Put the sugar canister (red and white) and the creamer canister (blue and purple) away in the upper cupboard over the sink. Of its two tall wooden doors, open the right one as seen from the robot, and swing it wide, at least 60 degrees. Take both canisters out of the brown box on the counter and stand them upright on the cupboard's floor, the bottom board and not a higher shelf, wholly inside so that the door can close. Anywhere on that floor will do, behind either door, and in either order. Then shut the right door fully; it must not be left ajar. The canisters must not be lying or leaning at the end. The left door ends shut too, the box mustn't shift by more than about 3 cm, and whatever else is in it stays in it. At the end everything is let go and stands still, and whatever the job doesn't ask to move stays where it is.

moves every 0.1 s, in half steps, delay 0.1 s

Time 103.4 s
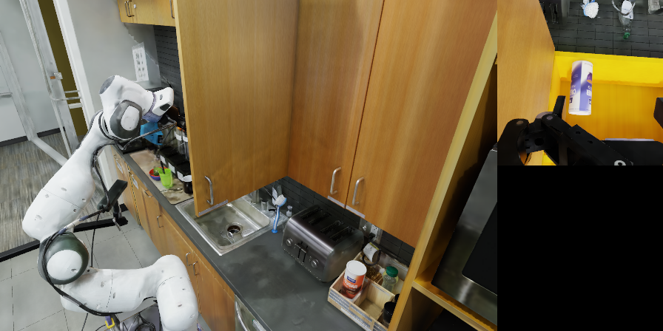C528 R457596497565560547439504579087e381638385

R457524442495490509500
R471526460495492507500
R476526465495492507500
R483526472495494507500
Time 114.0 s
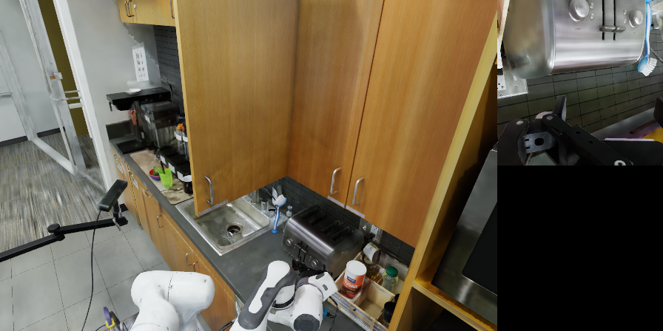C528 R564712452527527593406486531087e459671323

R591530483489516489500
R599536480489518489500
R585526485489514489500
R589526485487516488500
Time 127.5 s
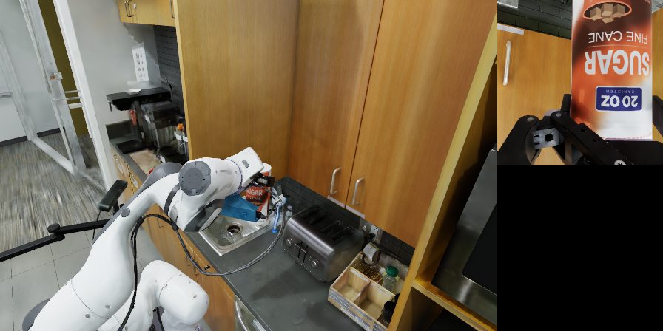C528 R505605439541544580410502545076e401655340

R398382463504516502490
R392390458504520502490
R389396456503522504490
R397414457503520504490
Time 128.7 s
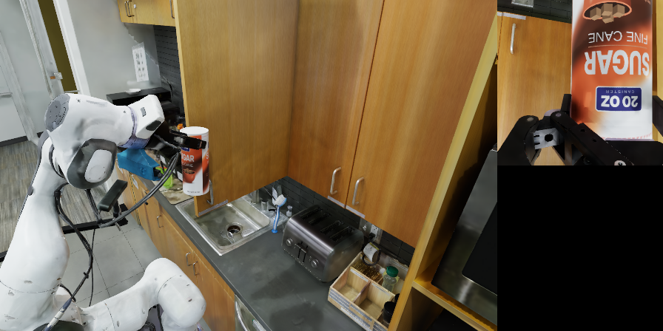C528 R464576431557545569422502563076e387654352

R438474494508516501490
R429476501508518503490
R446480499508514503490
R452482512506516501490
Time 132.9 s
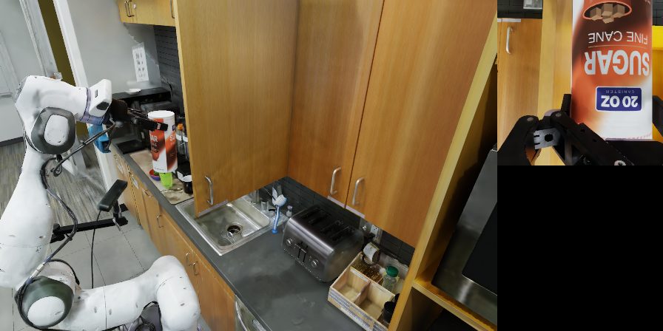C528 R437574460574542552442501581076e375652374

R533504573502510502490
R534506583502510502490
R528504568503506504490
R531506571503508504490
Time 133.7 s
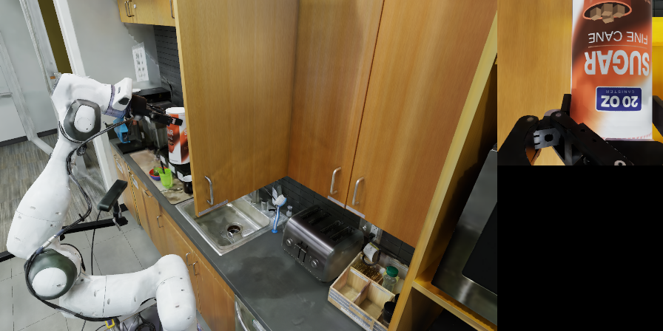C528 R445578481580542544451502587076e373648387

R539506572501506504490
R542506580503506504490
R536502563503504504490
R540500568503504504490
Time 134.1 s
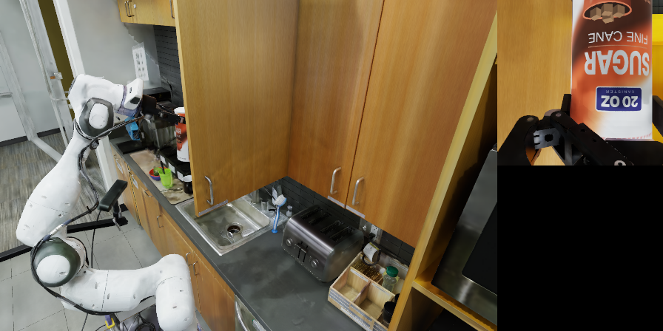C528 R450581491581542540455502589076e373647393

R542498570503504504490
R544500580503506504490
R538496563503504504490
R542498566503504504490e519474555
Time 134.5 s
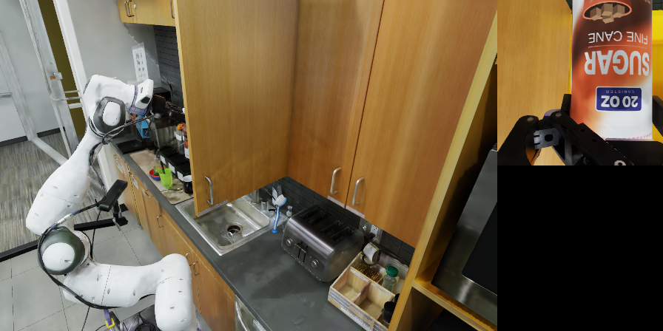C528 R454583501582542538457502590076e374644400

R546498568
R549500577503502504490
R543496560
R548496563
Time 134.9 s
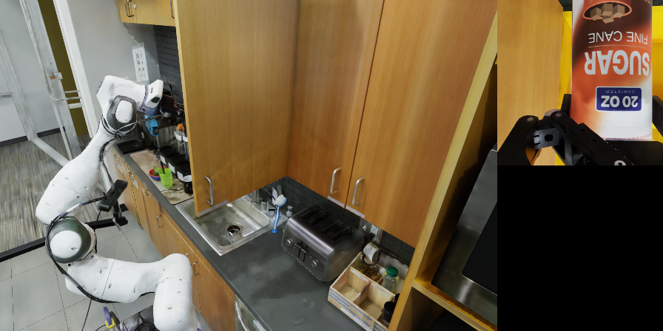C528 R460586513583542537458502591076e377641407

R552496565
R555500574504502502490
R545496558
R551496561
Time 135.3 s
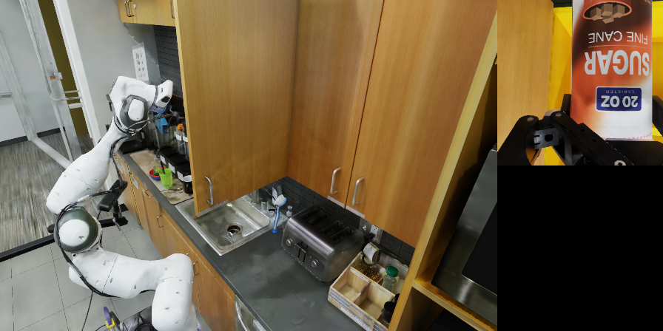C528 R465588521583542537459502591076e379639412

R552496563
R557498572
R549494555
R555494557
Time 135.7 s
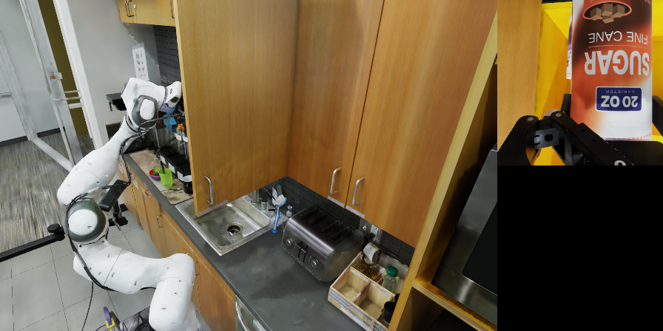C528 R470591531584541537459502591076e382637419

R559494560506498503490
R562496570506496503490
R552494553
R558494554
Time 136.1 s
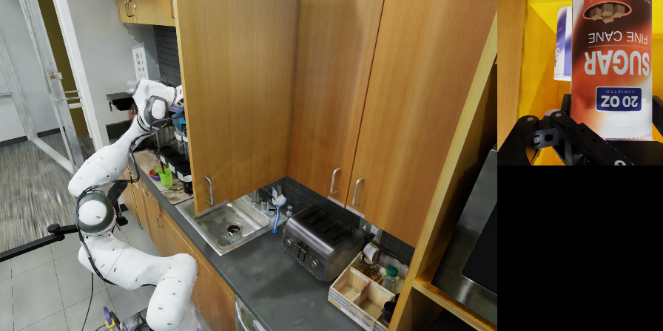C528 R476593541583541538458502591076e386636425

R559494556504498502490
R566494567506496503490
R556492551506498503490
R562492552506498503490
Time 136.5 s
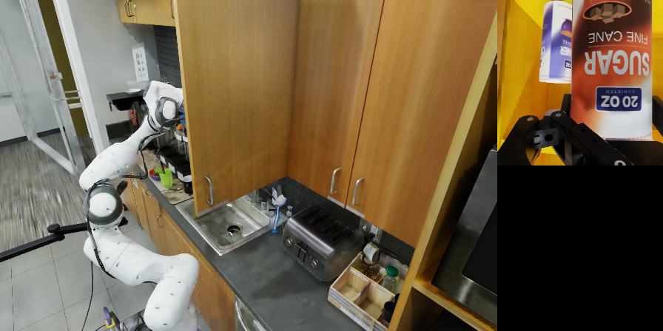C528 R482596550583540540456502590076e390634431

R564490554506496503490
R569492563506494501490
R560488548506496503490
R569488547506496501490
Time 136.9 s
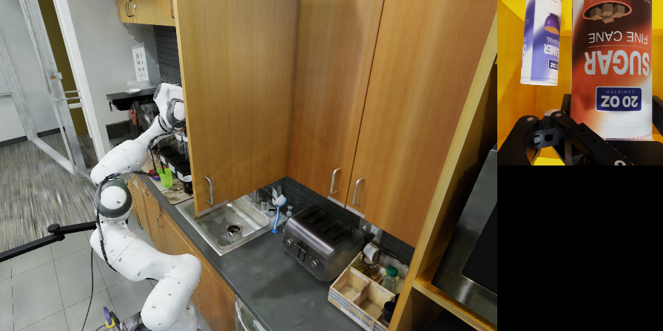C528 R489599560582539542453502588076e395633437

R573486548506494501490
R579486557506492501490
R567484541504494501490
R578478538504494501490
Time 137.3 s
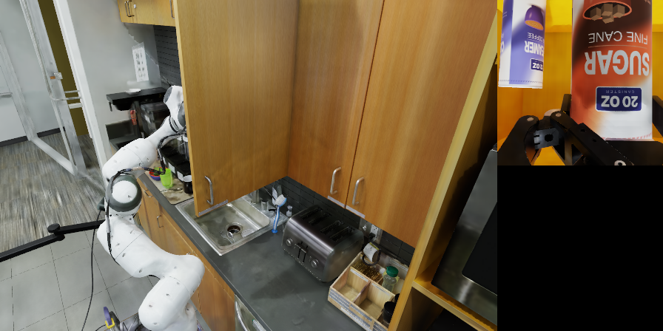C528 R496602568581538546450501587076e400632442

R586472535504492501490
R596472540504490499490
R581472528502492500490
R587476527502492500490
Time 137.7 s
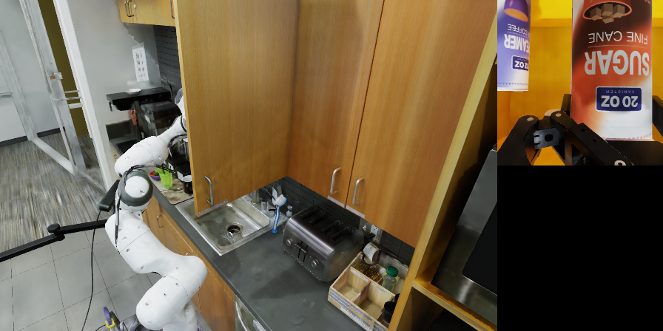C528 R505603575579536549447500585076e407631447

R589480528502492500490
R593482530502490500490
R580480520502492500490
R571490515502494500490
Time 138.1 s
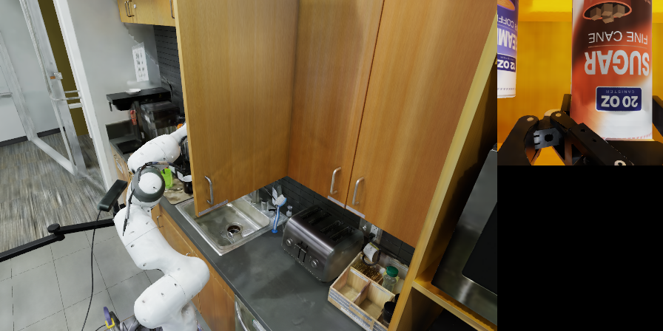C528 R515605581577536552444500583076e415631452

R555496511
R545502510
R538498505
R534498498
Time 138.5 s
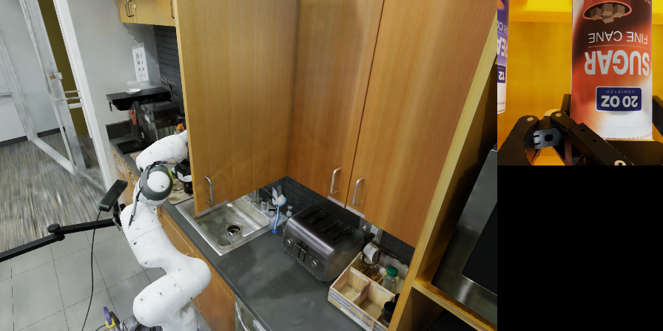C528 R520608584576536554442500582076e419631454

R533496492
R532496488e508498501
R532498484e504498501
R533496482
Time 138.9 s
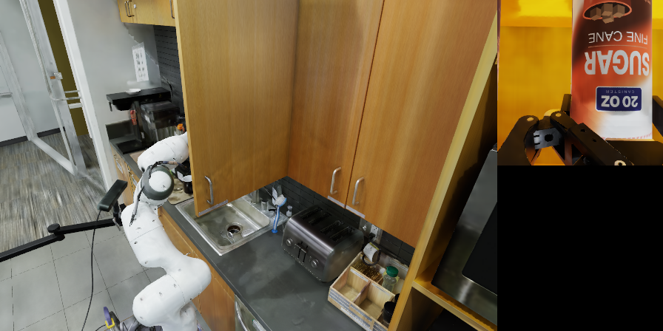C528 R520611586575537555441499581076e420631455

R531496480
R529494477
R529496477
R529496477
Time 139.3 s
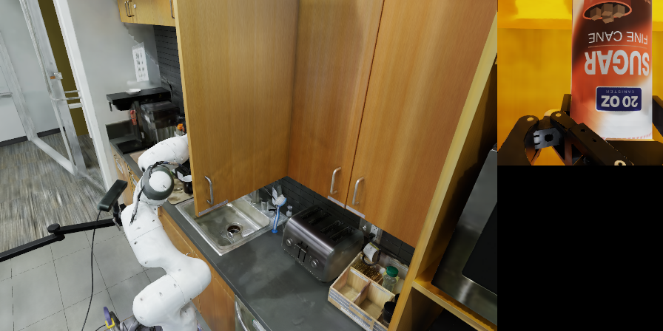C528 R521613587575536556440499580076e420632455

R529496476
R529496476
R529496476
R529496476
R529496476
R527496477
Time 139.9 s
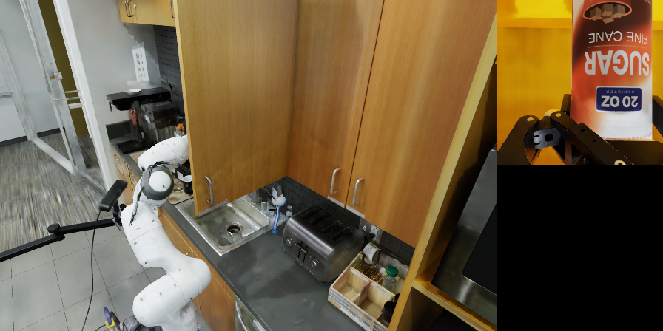C528 R522613586575535556441499581076e420631455

R523496481
R511496489
R500496498
R494496503
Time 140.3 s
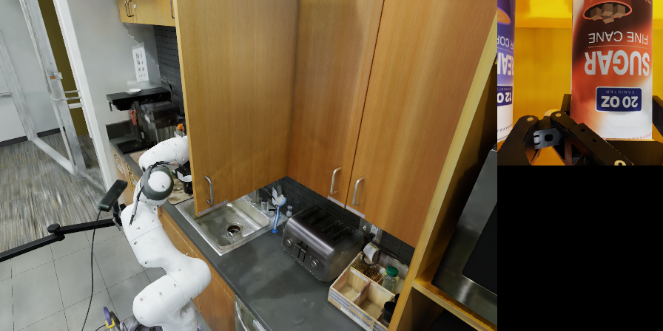C528 R525613583576536554442499582076e420631455

R493496505
R494496503
R494496503
R496496503
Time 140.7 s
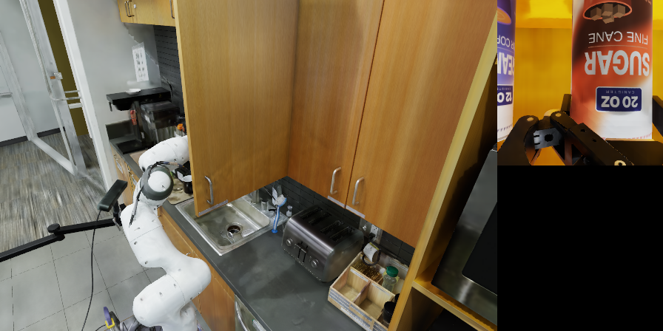C528 R525613583576536554442499581076e420631454

R498496504
R499496504
R502496502
R502496502
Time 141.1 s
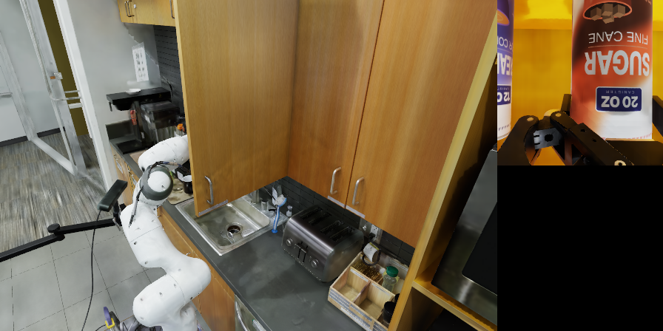C528 R524613584576537554442499581076e419631454

R504496502
R504498502
R504498502500500498514
R504498501500500498511
R504498501500500498511
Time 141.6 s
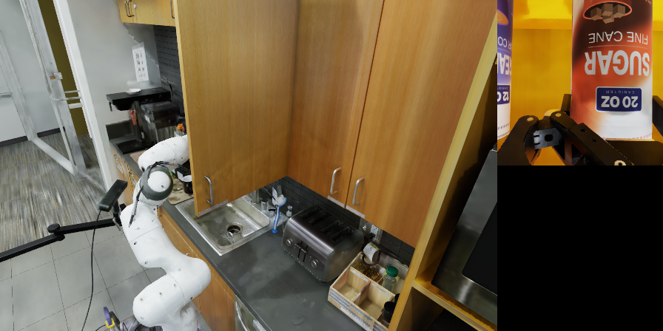C528 R524612584576536554442499581079e420631454

R504498501500500500508
R504508501
R504514501
R500516500
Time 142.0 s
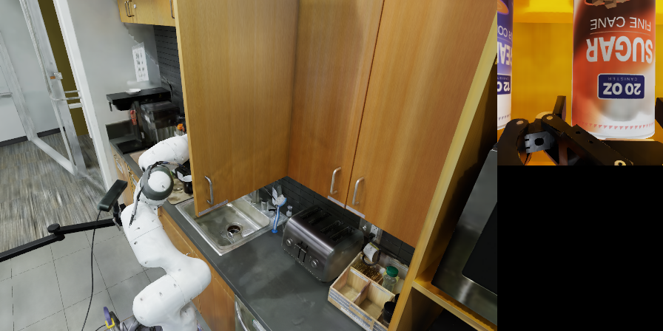C528 R524610584576535555442499581087e420631455

R500514502
R498512502
R500510500
R500506498
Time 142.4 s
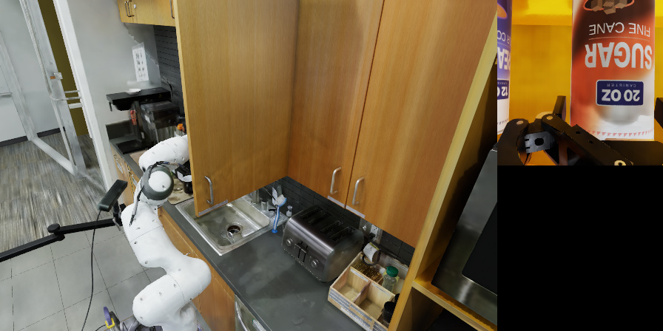C528 R524612584576536554442500581087e420632455

R484504484
R465502473
R441500456
R421500443
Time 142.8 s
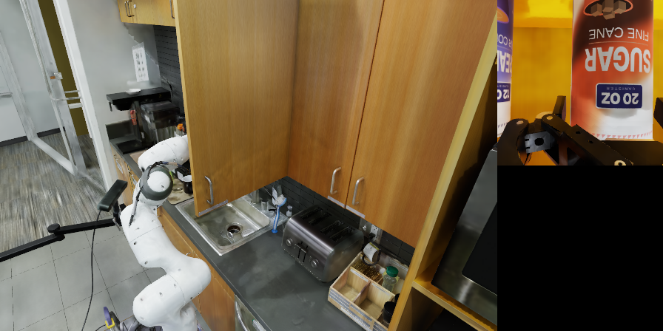C528 R523612583576536554442500581087e418631454

R428502446
R431500439
R436498433498504502500
R437496425496506499500
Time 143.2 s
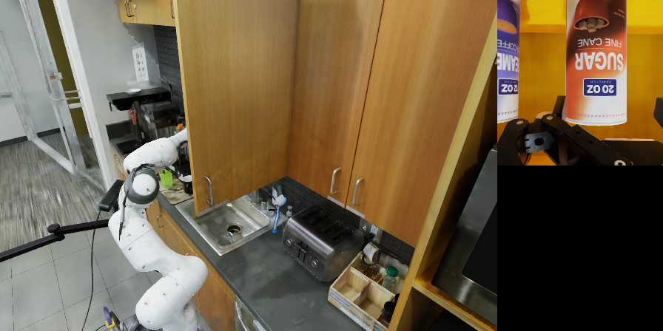C528 R511610577574537556440498580087e409629446

R453500440496506499500
R454496436494506499500
R457494430492506499500
R452490419492506501500
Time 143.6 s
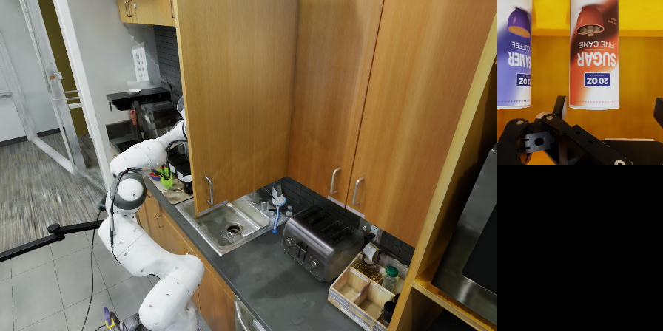C528 R503607569574538555441498581087e402629439

R462496433492506499500
R460496430492506501500
R461498426490506501500
R458494416488506500500
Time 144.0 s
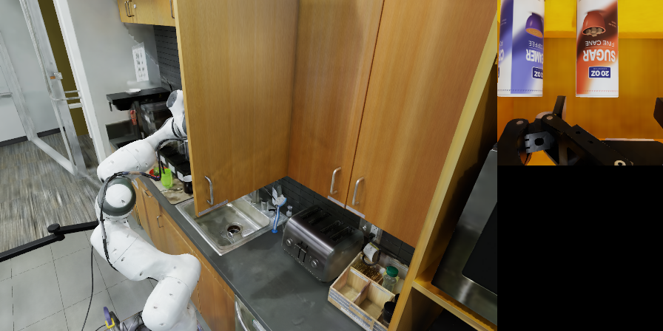C528 R494603560574540554442499581087e396629431

R469500429490506499500
R467500427490504499491
R467502423488504500491
R465500413488504500491
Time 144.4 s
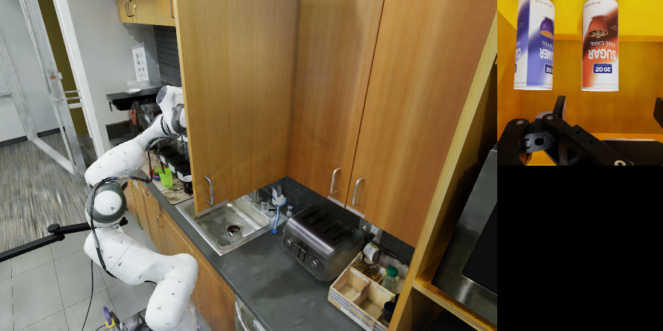C528 R488599553574542553441500581082e392630426

R475504428490504501500
R471504424490504501490
R470506422488504500490
R467504411488504502490
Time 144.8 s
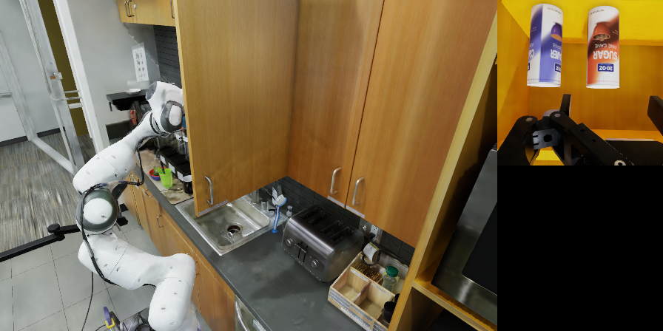C528 R481596544573544553441500581073e389630419

R477508427488504500500
R475510424490502501490
R476512422488502500491
R473510412488502502491
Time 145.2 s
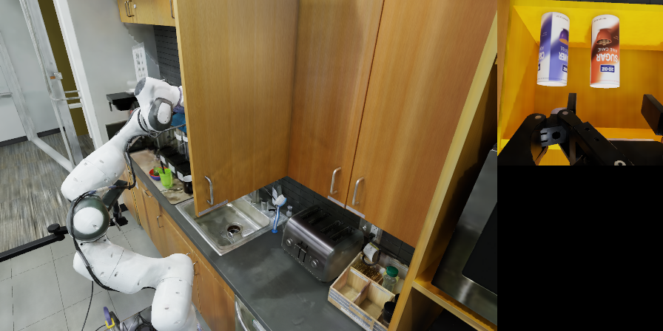C528 R474592534571546553440501580063e386632412

R483514427490502501500
R479514425490502501490
R480516421490500501490
R475514412488500502490e489512432
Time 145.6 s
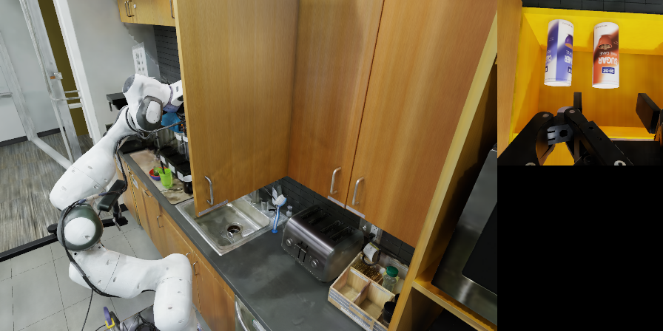C528 R468589525570548553439501579053e383633405

R485518428490502501500e493508443
R483518425490500503490
R484520423490498503491
R481520415488498502491
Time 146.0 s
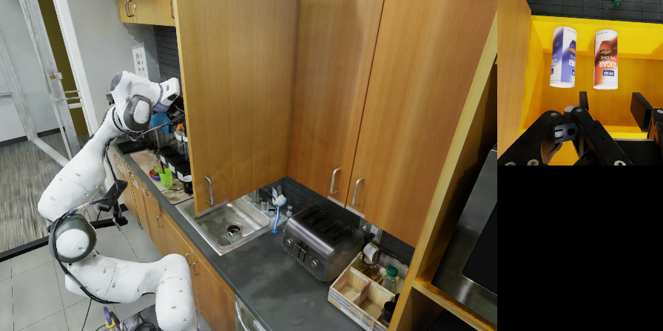C528 R461587515568550554437501577043e382635398

R491520430490500501500
R487522426490500501490
R488524424490498501490
R485522413488498502491
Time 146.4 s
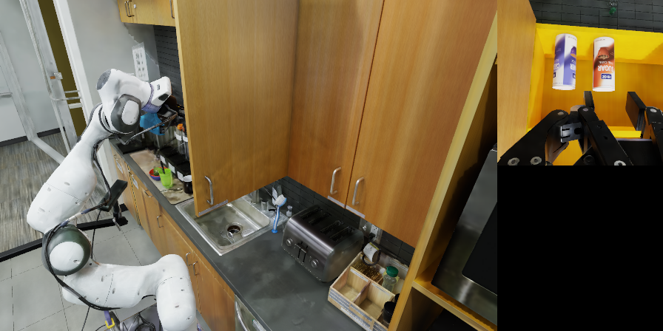C528 R455585505565552556434501575034e381637390

R493524431490498501500
R491524426490498501491
R491526424490496501490
R491526416490496503491
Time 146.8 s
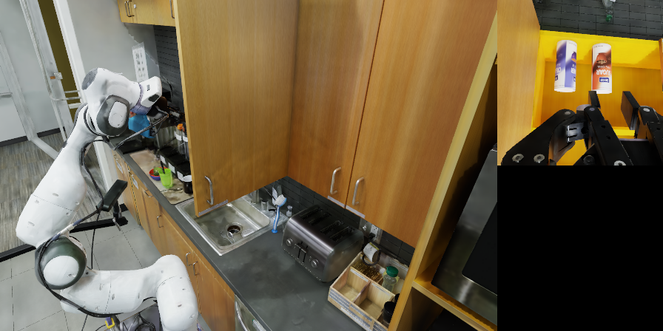C528 R449583494562553558431501573024e380640384

R498526433490498501500
R499528429492496503491
R501530426492496503490
R502530420492494503491
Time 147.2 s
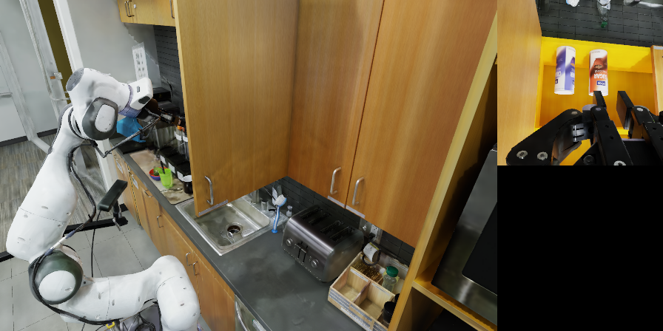C528 R443582482558554561428500569010e380643376

R507530432492496501500
R512530441492496501490
R516532452490498501490
R521534458490500501490
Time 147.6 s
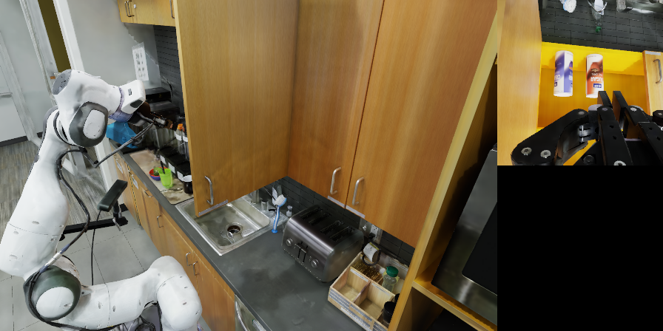C528 R440582473554555564425498566005e381645370

R525532465490500501500
R526532471490500499500
R527532479490502499500
R528532483490502499500
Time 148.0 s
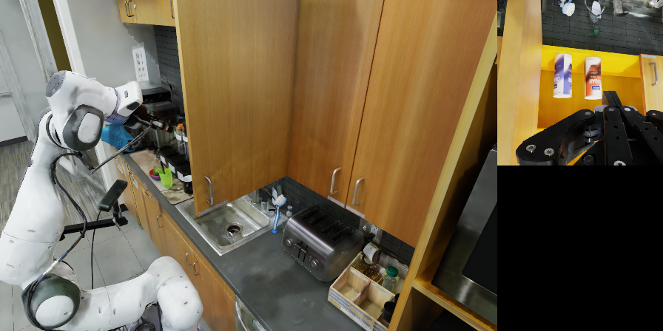C528 R439582468552555565423498564000e382647367

R528534483490502501500
R528532483490502501500
R527532481490502501500
R526532483490502499500
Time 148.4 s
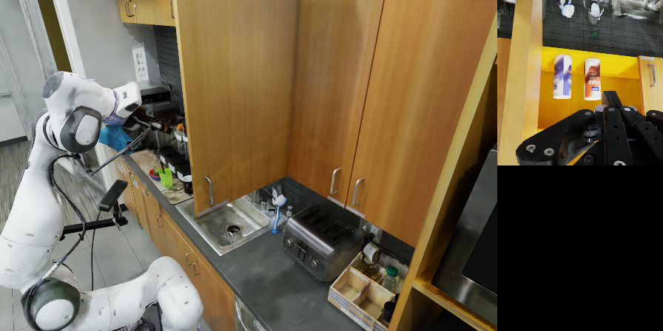C528 R439582465551556565422498563000e382648366

R528532489490502499500
R529532494490504499500
R531532498490504499500
R532532500490506499500
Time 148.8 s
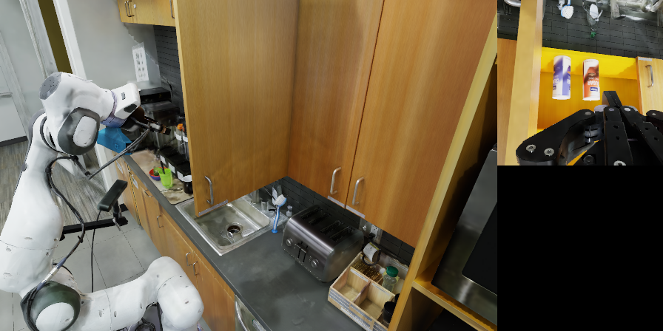C528 R438582463551556566422498562000e382648365

R532532502490506499500
R532532502490506499500
R526528503492504499500
R513518506
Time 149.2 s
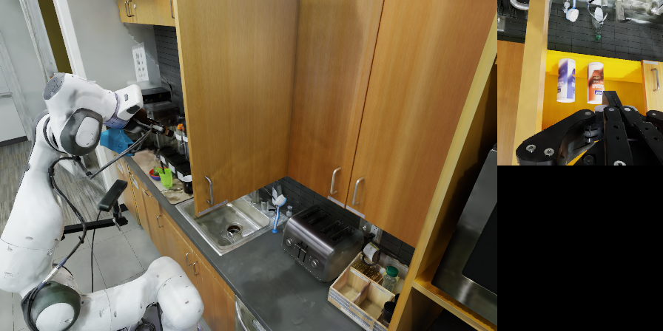C528 R442585463552558563423500564000e383648364

R503508504
R499498504
R498494504
R500492502
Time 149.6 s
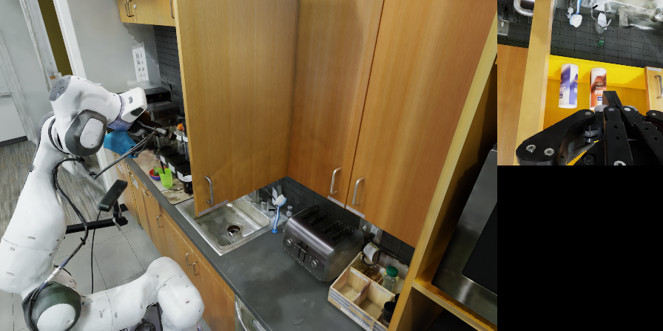C528 R442586463552559562423501564000e383648363

R500494502
hold
hold
hold
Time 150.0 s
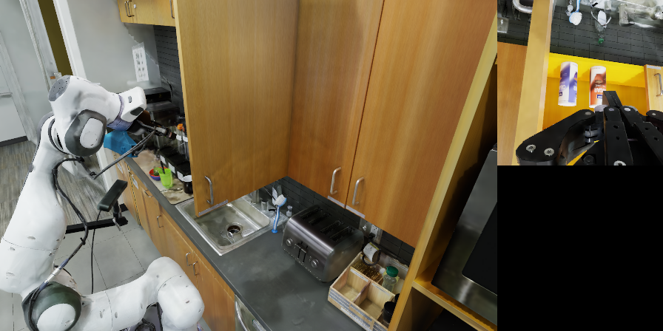C528 R442586463552558562423501564000e383648363

hold
R502500470502496502500
R504500440501490504500
R507502412499484504500
R505506416498482504500
R517514417498480504500
R530518421497478506500
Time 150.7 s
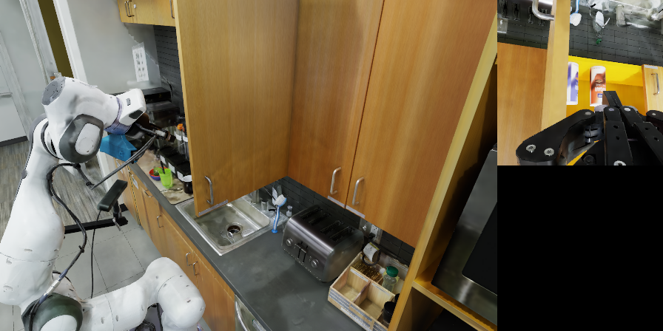C528 R443584453549557566420499560000e385650358

R544524421497476506500
R538522436498480504500
R548526452498480504500
R559530463496478503500
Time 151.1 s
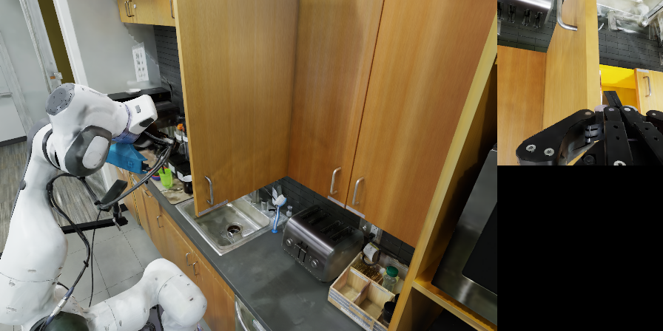C528 R450585442541558570415497553000e390652351

R574534469495478505500
R563530478495480505500
R565530496498478504500
R569528515498478504500
